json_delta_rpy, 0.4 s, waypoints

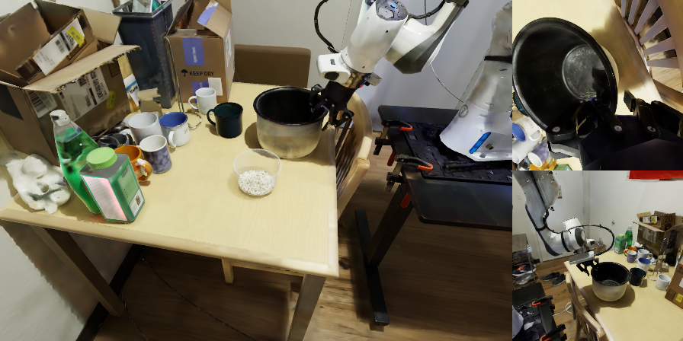R 472 52 130, 27 -20 -94, -76 56 -34, 43. Camera 577 784 590, 9 -73 -68, -99 -12 0

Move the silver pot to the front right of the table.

{"arm": {"position": {"x": -0.4, "y": -0.9, "z": 0.4}, "rotation": {"roll": 0.0, "pitch": -0.4, "yaw": 0.2}, "grip": 0.00}}
